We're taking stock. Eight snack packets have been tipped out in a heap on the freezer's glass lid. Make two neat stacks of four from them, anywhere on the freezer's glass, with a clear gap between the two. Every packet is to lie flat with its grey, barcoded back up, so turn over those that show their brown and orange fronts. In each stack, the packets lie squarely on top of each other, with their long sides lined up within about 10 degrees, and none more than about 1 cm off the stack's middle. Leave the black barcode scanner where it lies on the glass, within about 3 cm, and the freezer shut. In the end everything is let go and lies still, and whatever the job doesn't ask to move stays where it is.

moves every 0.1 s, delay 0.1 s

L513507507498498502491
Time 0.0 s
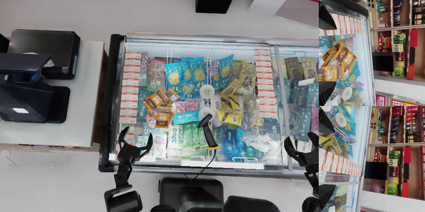C576 R650726278480524595598499521094e636751155 L482730283528527592596499471095e485752159

L525515513496496504491
L543520519492493507493
L550524523489489510500e494517560
L555516522489490511500e499515574
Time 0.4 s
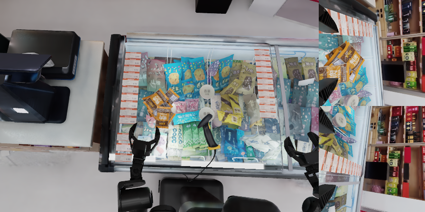C576 R650726278480524595598499521094e636751155 L493740290511540591599506486086e484754168

L546518520491489513500e490506580
L528512514489491512500e481497580
L524510510488491512500e481493575
L518508509489491512500e471485569
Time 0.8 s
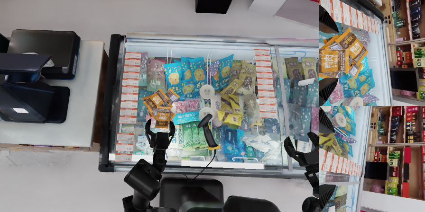C576 R650726278480524595598499521094e636751155 L504744294502547588599510493086e482756185

L512504506491493511500e475486554
L505503502492495508500e481488539
L500503501494497505500e489492523
L500502502
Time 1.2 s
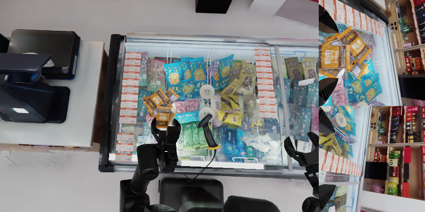C576 R650726278480524595598499521094e636751155 L508745296491554583598520498086e476753199

hold
hold
hold
L499509505500499502500
L499518510501498504500
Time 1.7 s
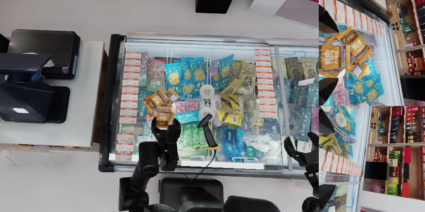C576 R650726278480524595598499521094e636751155 L507746297489554584598521499086e474753200

L501527510500498504500e488497489
L501530509499499504500e475491490
L499528506499500504500
L500523503
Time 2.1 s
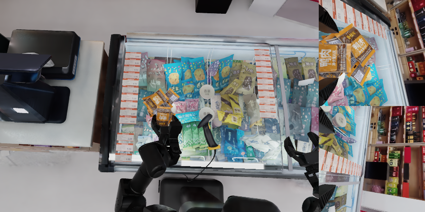C576 R650726278480524595598499521094e636751155 L506756302484552584596526502086e471752197

L500515501
L500509500
L500504500
hold
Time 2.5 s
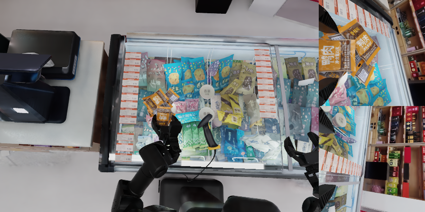C576 R650726278480524595598499521094e636751155 L506760302484553583596527502086e469751195

hold
hold
L500501500499500500471
L500500500500500500471
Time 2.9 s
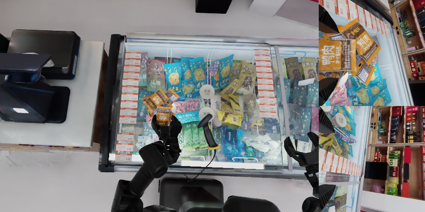C576 R650726278480524595598499521094e636751155 L506761302484553583596527501084e469751195

L499499501500500500476
L500500500500500500490
L500499500500500500492
L500499500500500500492
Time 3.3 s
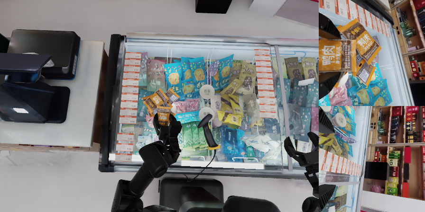C576 R650726278480524595598499521094e636752156 L506761302484553583596527502066e470751195

L500500500500500500492
R489498499499496505492 L501484500500500499490
R478495497499491510492 L503468499500501498490
R469490496499488515493 L512457498503505492490
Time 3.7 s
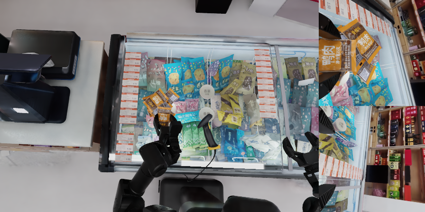C576 R644725278471523593596506528090e636752158 L507755301486555582597526500065e470751197

R463490495498486519500e506503515 L520456495503508486490e489492514
R460488496499485520500e507502513 L527463490503511480490e477489499
R464492495498485519500 L533470488504514477490
R461490495498484520500 L537475484503515476490
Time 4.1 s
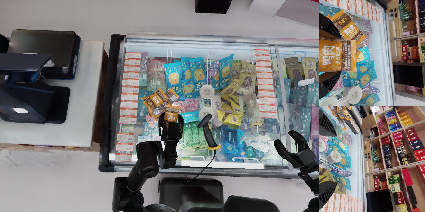C576 R627721275445514582581534548086e636754165 L521740298516551585598498482065e470750199

R458490495498483520500 L536476484502515475490e502504477
R457489495499483520500e494504512 L536475484502515475490e506505477
R457489495498483521500e495502506 L535476483502515476490
R458493495497483521500 L536476484502515475490
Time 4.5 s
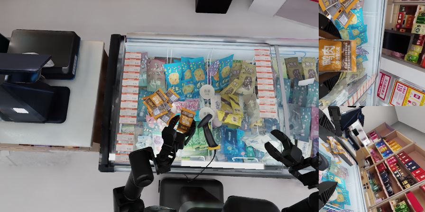C576 R608716272424496565552556564086e632757173 L538729290554535577583463458065e473753190

R457492495497483521500 L536476485502515475490
R456490494497483520500 L537476484501515475490
R457490494498484520500e494501499 L537477484501515475490
R459493496499487516500e497499493 L538477484501516474490e511503488
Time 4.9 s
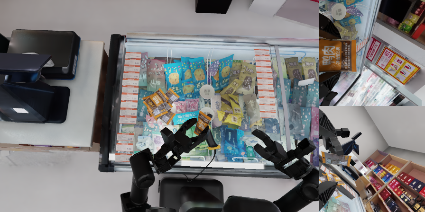C576 R591711270416472546517568572086e626758176 L554717283578507562553440440065e481756184

R460499496497489511500 L539477484501516474490e505501492
R464498498499494506500 L538481484501515477490
R468499500500498503500e499499492 L537481484501515478490
R475500499e505498491 L526486489501511484490e504501504
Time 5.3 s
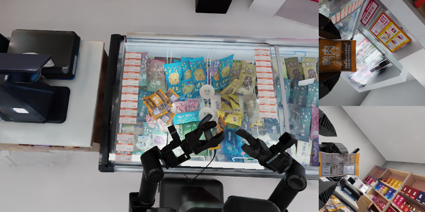C576 R576711270415464539503570571086e624758174 L570707276587475542513429430065e486757182

R480501498 L516491494500507489490e491498505
R487500499 L508497496500503495490
R492500499e514498496 L504500498
R497500500e516498496 Le489497503
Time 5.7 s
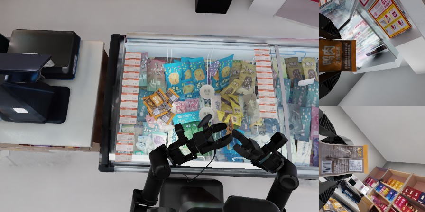C576 R571710270415464539503570571086e625758172 L574705275586466538503429430065e486758183

R498503498 Le489497503
hold
hold
hold
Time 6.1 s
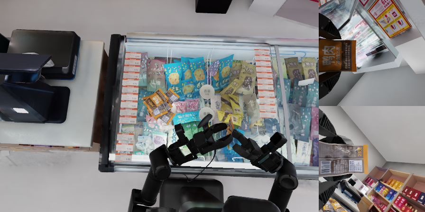C576 R570711269415464539503570571086e628757171 L574705275586466537502429430065e485757184

hold
hold
hold
hold
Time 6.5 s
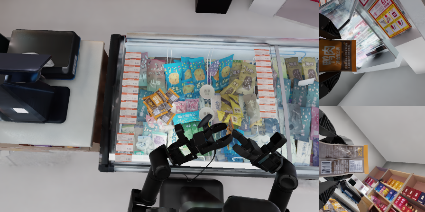C576 R570711269415464539503570571086e628757171 L574705275586466537503429430065e484757184

hold
R500500501500500500471
R500499501500500500471
R500499500500500500476e513498499
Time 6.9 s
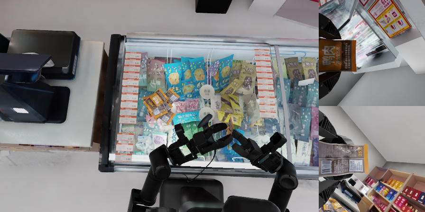C576 R570711269415465539503571571068e629757171 L574705275586466537502429430065e484757184

R499499500500500500489e513498499
R499500500500499500492
R500500500500499500492
R500500500500500500492
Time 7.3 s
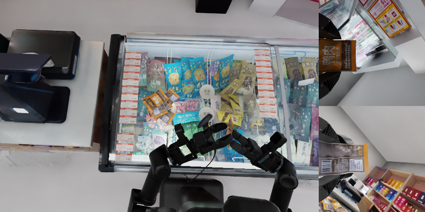C576 R570711270415465539503571571066e631757170 L574705275586466538503429430065e484757184

hold
hold
hold
hold
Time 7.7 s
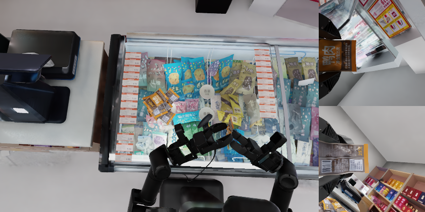C576 R570711269415465539503571571066e632757170 L574705275586466538503429430065e484757184

hold
hold
L500500500500500500522
L500500500500500500522
L500500500500500500517
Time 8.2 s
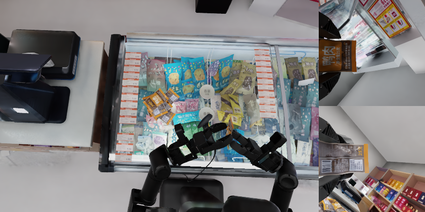C576 R570711269415464538502571571066e632757170 L574705275586466537503429430079e484757184

L500500501500500500507
L500500501
L499499500
L499499500
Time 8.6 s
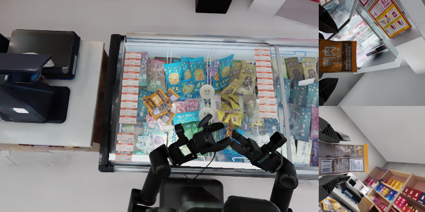C576 R570711269415464538502571571066e632757171 L574705275586466537502429430086e484757184

hold
R509504503501498496490 L484501503500500502500
R519508505502497493490 L469503505500500504500
R523516514506494485490e554487528 L457511515502499513500
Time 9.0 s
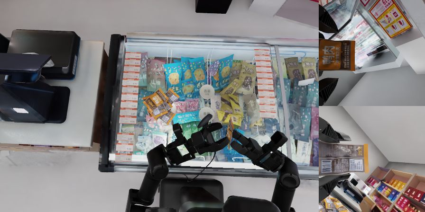C576 R574713270412468536504569572066e639755175 L568705276587468537504429430086e477754186

R521524518508491479490e562480540 L453519522502499520500
R519527523509490476490 L450522530503498526500
R515528523508489475490 L453525532504499529500
R515528523509489474490 L454524533504499530500
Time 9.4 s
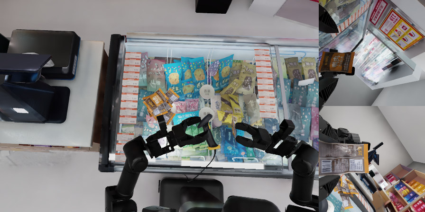C576 R582724278402497520514557581065e659746191 L549716285593500536528437428086e458742195

R515529523509489475490 L455523533504499530500
R514529523509489475490 L455523533504499530500
R514529522509488475490 L456524531503500530500
R515528522509488475490 L456524531503500530500
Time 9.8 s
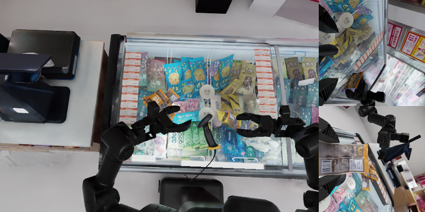C576 R588737287405532505518538591065e671731208 L530728298584540538553459426086e445725208

R515529523508489475490 L456523531503500530500
R515528523509489475490 L457523530503500530500
R516528523509489474490 L457523530504500530500
R516529522508489475490 L460522528503500528500
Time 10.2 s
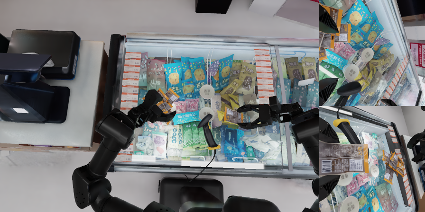C576 R596750297424565498513519597065e673720221 L511739311558570541565490425086e441710219

R515529522508489476490 L463521526502500526500
R510529517506491481490 L474515519502501519500
R506529512504494487490 L485509511501501512500
R503526506502497493490 L493505505500500505500
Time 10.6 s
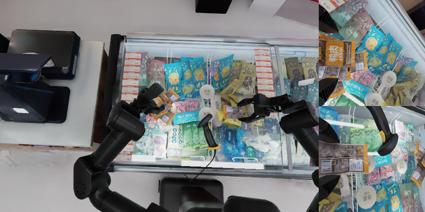C576 R601762305446584497504506600065e670715229 L498746320535583543565512425086e442704225

R500521501 L499501501
R500514500 Le498493500
R500509499 Le498492500
R499503500 L498499501
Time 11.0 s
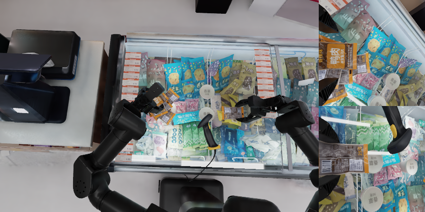C576 R602768305447585497503506600065e669716230 L498746320535584543565512425086e442702226

hold
hold
hold
hold
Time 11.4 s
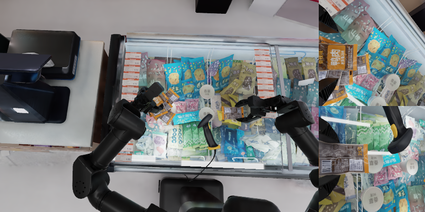C576 R601768305447585497503506600065e669716229 L498746320535584543565512425086e442702226

hold
hold
hold
hold
R500501500500500500522 L504509503501501498500
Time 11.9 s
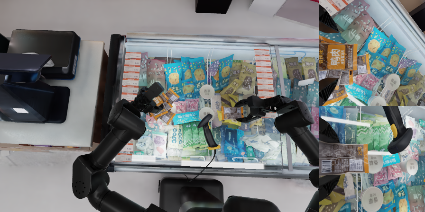C576 R601768305447585497503506600065e669716230 L498746320535583543565512425086e442702225

R500501500500500500522 L508518506502502495500
R502489500500500500518 L505526503501501496500
R505477500500500500508 L502527502500500497500
R515466501 L502519500
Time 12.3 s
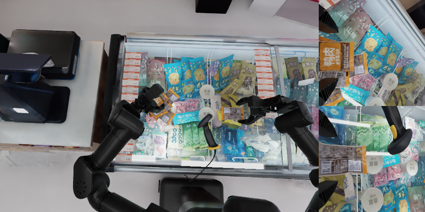C576 R602765304448585496503507600086e670715229 L501754322540580544564510424086e442705224

R523461502 L500511500
R529465502 L501504500
R530471501 L500502500
R523481501
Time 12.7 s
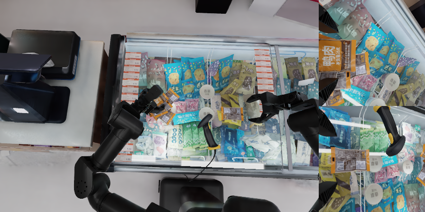C576 R611753304448585496503507600086e674710228 L500756322541580544564510424086e442706223

R515487501
R507493500
R504496501
R501497501
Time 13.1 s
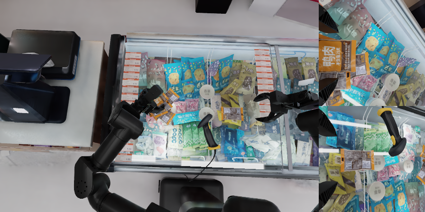C576 R616749304448585496503506600086e676707227 L500757322540580544564510424086e442706223

R501497501
R501498501
R501498500
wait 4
L500500500500500500471
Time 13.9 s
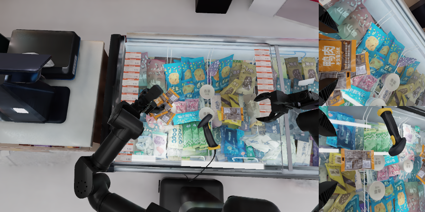C576 R616749304447585497503506600086e676707227 L500757322540580544564510424086e442706223

L501500500500500500471
L501500500500500500476
L500500500500500500490
L500500500500500500492
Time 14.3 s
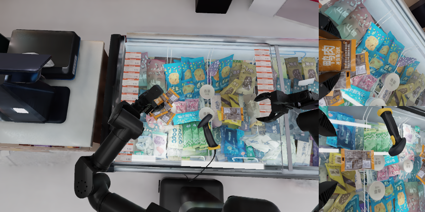C576 R616748304447585497503506600086e677708226 L501757322541580544564510424066e442706223

L500500500500500500492
R494494494498503507500 L501486499500500500492
R488488488495506514500 L502472498
R485485483492509519500 L513460494500501493490
R481481479491511523500 L522457489500501486490
R481480477491512525500 L531464481499500480490
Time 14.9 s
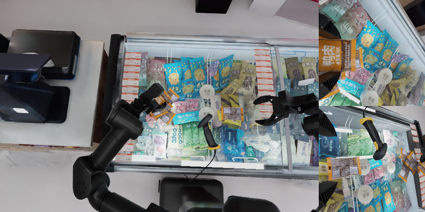C576 R609740298425566497512518598086e679711220 L506744319549576542564501423066e441705222

R482480477491512525500 L538472475497501476490
R482481477490512525500 L542477472496502474490
R482480477490512525500 L542477472496501474490e499523480
R481481476490511525500 L542479471496501474490e502528479
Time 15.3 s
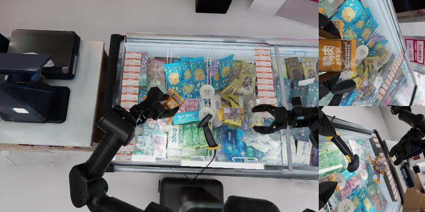C576 R600730288406533505518537591086e680720206 L524732308575555538558474423066e440710216

R481481476491511526500 L544478470496501473490
R481481477490512526500 L543479470496501473490
R481481476490512525500 L543478469496501473490
R481480476490511525500 L543479468496501473490
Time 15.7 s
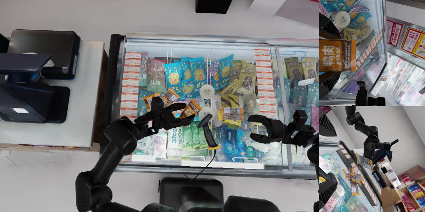C576 R591721279402497519515556582086e673734189 L543722296591522535541450424065e444723207

R481480476490511526500 L544478468496502473490e528547478
R480483479492510523500 L545478468496502473490e537549478
R477485481493509520500 L544475469496502472490
R473490488495506513500 L542478470496502474490
